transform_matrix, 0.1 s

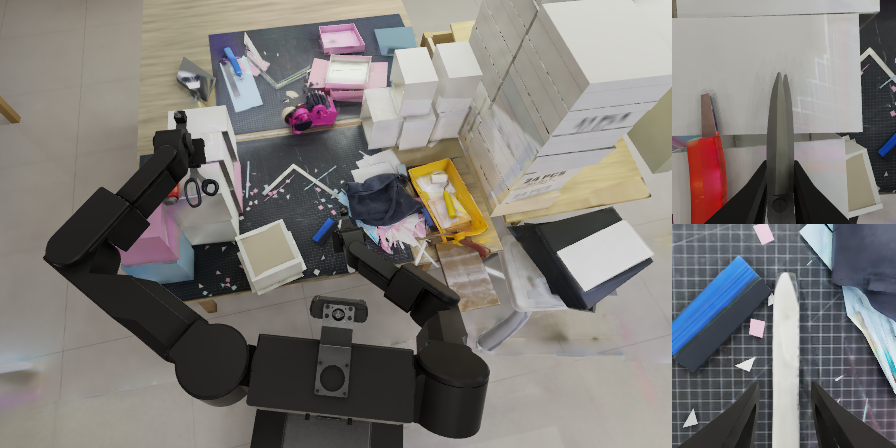R 485 1 37, 38 10 -92, 28 -96 2, 38. L 527 432 356, 35 8 -93, 23 -97 0, 18. Camera -84 -2 1266, 45 3 -89, 10 -99 2
right matrix: 0.882 0.283 0.376 0.485 0.267 -0.959 0.096 0.001 0.388 0.016 -0.922 0.037; gripper: 0.038
left matrix: 0.909 0.228 0.349 0.527 0.213 -0.974 0.081 0.432 0.358 0.000 -0.934 0.356; gripper: 0.018

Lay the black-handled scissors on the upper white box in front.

right matrix: 0.885 0.282 0.369 0.483 0.269 -0.959 0.089 0.000 0.380 0.020 -0.925 0.019; gripper: 0.039
left matrix: 0.912 0.245 0.329 0.523 0.232 -0.970 0.079 0.433 0.338 0.005 -0.941 0.339; gripper: 0.004
